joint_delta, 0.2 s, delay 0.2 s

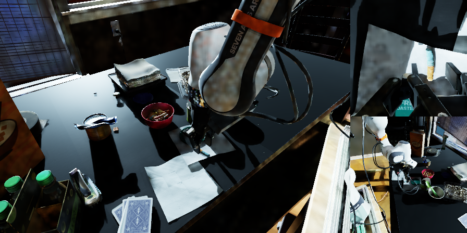R joints 35 18 -18 -149 18 165 16, 418 97 32, 0 0 -100, 25 97 0, 44. Camera 207 500 484, 49 -63 -60, -81 -59 -4

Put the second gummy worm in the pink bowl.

R499501501502500497495501
